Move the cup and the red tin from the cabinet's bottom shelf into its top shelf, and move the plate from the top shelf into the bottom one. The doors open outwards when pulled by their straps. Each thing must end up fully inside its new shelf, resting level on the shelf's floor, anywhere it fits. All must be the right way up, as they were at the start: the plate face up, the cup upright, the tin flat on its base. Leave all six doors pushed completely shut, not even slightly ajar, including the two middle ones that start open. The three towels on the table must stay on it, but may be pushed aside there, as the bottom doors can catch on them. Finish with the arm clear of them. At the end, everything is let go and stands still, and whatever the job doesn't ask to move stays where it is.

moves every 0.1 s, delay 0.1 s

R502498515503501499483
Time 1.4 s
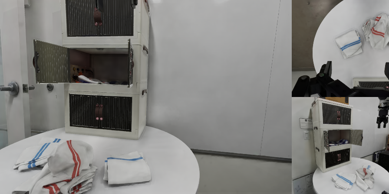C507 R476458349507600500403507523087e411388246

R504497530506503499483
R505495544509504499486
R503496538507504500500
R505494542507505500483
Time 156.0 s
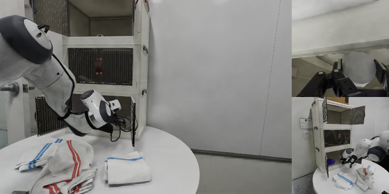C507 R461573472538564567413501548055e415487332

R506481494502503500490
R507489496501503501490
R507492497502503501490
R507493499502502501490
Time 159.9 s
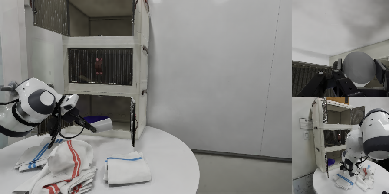C507 R432567424557567547437499578055e355462315

R487532486499509499490
R489534491499508499490
R490534496499506499490
R496531501500503499490
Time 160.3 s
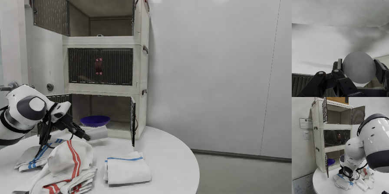C507 R428575419561567542444500583055e350469311

R501529504
R504521506
R503515506
R502510506
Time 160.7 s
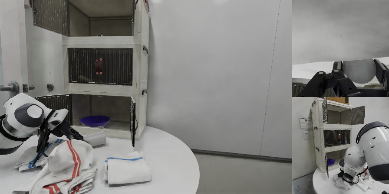C507 R428581419562566542444500583055e349475309

R501506505
R501505505
R502505504
R502504503499500501518
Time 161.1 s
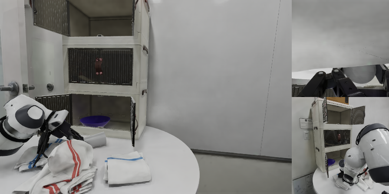C507 R428582420562566541445500583055e350477310

R502503502499500501518
R501502500499500501518
R499502499499500500511
R496488496496499504511
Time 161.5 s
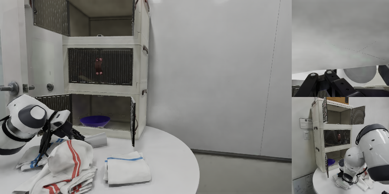C507 R429582421562567541446499584073e351475311

R493473495493499509509e514441512
R496465496489499516512
R498460496486500522505
R502465498483500526506
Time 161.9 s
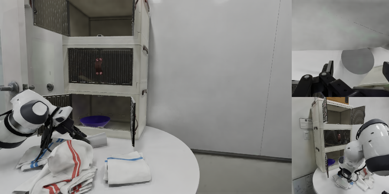C507 R430577422557573537445501584087e357466315

R504471500482500528500
R503478502482499529500
R501484504483498529500
R501489506483497528500
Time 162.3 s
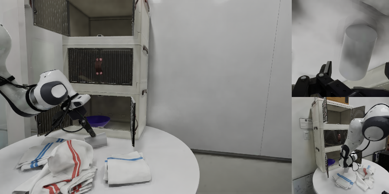C507 R435570423536591522447501585087e378445324

R501493506484497527500
R497498503488497518500
R496501503489497516500
R493506501489497515500
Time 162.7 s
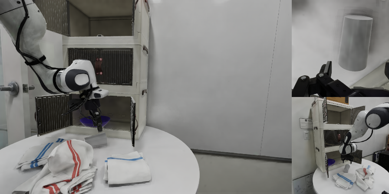C507 R440566427515598511447499585087e397438327

R491508500489498515500
R492509500492498511500
R495510501492499509500
R493513500492499509500
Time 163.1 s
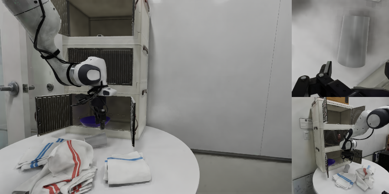C507 R442564428502600503446498584087e406440328

R493514501492499510500
R494514502492499510500
R496513502492499510500
R494514501494499507500
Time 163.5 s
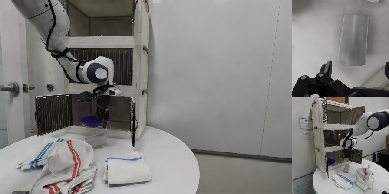C507 R443564428493600497445499584087e411443329

R491515501495500504500
R488516499496500502500
R485516497497500501500
R486515496
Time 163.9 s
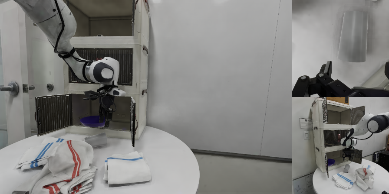C507 R444564430490599496445498583087e414446330

R487514495
R490511496
R493507497
R497503499
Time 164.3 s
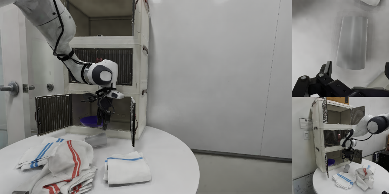C507 R441567429489599494445499583087e414448331

hold
hold
R502498499
R502499499
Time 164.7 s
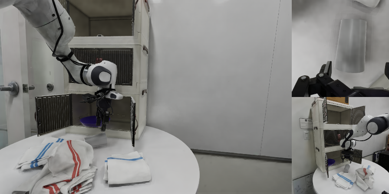C507 R440567429489599494445499584087e413448331

R502499498
R502499498
R501499498
hold
hold
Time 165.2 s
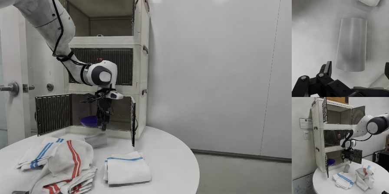C507 R441567429490599493446500584087e413448331

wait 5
R498513496500501500500
R497524495500503500500
R496527495500503500500
R496529499501503500500
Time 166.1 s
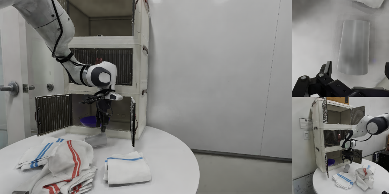C507 R440571426489599491446502584087e413449331

R496528502502503500500
R497525504503503500500
R497522505503503500500
R497518506503503500500
